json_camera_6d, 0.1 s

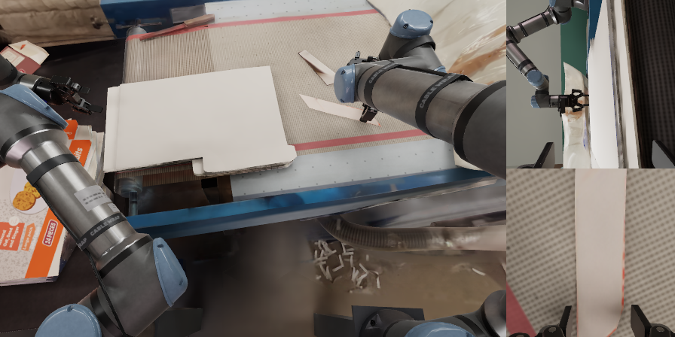R 345 -174 892, 2 42 91, 31 -86 39, 56. L -480 -205 885, 98 22 -3, -6 41 91, 88. Camera 760, -2 -43 -90
{"right": {"position": [0.345, -0.174, 0.892], "rotation": [-0.949, -0.276, 0.153, 0.315, -0.863, 0.394], "gripper": 0.056}, "left": {"position": [-0.480, -0.205, 0.885], "rotation": [-0.212, 0.888, -0.409, -0.060, 0.406, 0.912], "gripper": 0.088}}

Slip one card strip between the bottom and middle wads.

{"right": {"position": [0.345, -0.174, 0.892], "rotation": [-0.949, -0.276, 0.153, 0.315, -0.864, 0.394], "gripper": 0.056}, "left": {"position": [-0.479, -0.203, 0.890], "rotation": [-0.213, 0.887, -0.410, -0.061, 0.407, 0.911], "gripper": 0.088}}
